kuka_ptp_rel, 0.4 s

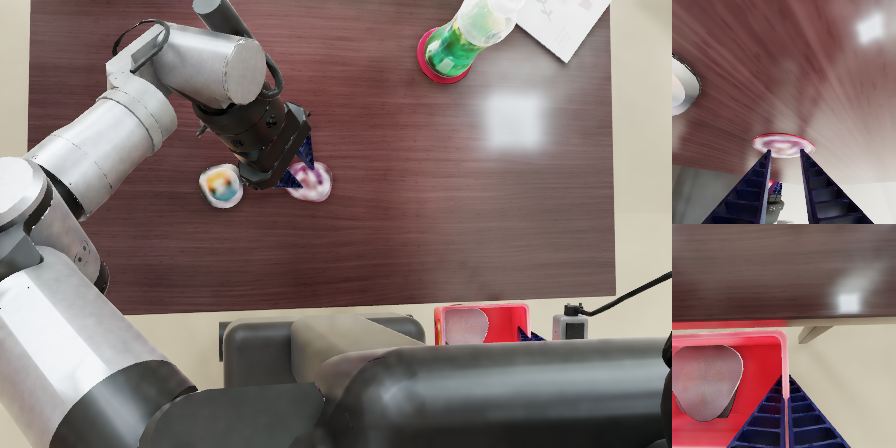R joints 61 -22 18 -114 6 13 -73, 19 -259 -31, 52 1 -85, 1 -100 0, 5. L joints -41 44 -55 -77 92 67 7, 266 101 15, -28 -45 -85, 85 -53 1, 31. Camera 143 212 865, 6 -18 -98, -2 -98 18

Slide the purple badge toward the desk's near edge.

R: GRIP(0.0)
L: PTP_REL {A1 0.36, A2 -0.73, A3 -1.13, A4 -3.19, A5 -1.89, A6 -1.34, A7 -3.71}
L: GRIP(31.2)
